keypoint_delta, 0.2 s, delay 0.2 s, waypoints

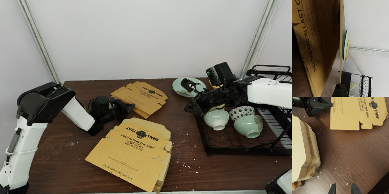R 160 495 514, -55 73 40, 65 8 76, 22. L -79 599 642, 72 20 66, 12 -98 17, 3. Camera 654, -1 65 76, 100 2 0

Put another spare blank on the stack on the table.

R500500500497499498503499505 L513466521495559495462613445
